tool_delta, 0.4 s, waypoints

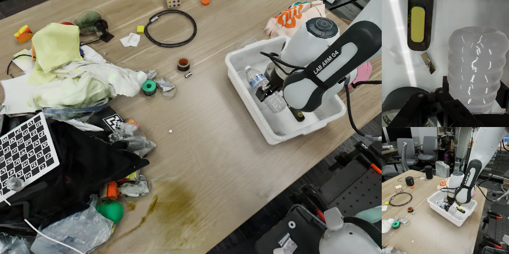R 267 763 508, -7 99 11, -86 0 -50, 55. Camera 794, 0 89 45, 100 0 0

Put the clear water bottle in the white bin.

R501500500500500500517
